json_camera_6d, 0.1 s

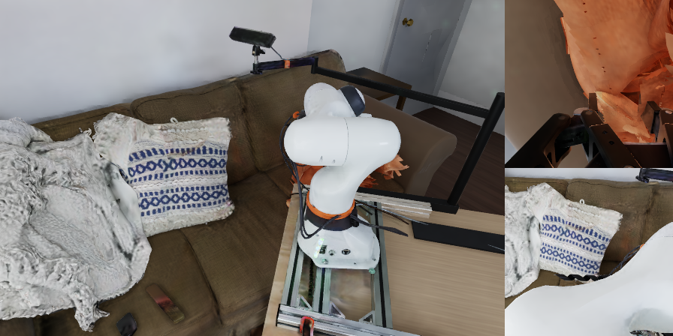R 580 -119 1631, 54 21 81, -74 59 34, 45. Camera 1041, 0 -80 -59
{"arm": {"position": [0.580, -0.119, 1.631], "rotation": [0.404, 0.782, -0.474, -0.738, 0.585, 0.336], "gripper": 0.045}}

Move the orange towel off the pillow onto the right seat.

{"arm": {"position": [0.578, -0.125, 1.625], "rotation": [0.421, 0.771, -0.479, -0.718, 0.606, 0.343], "gripper": 0.044}}
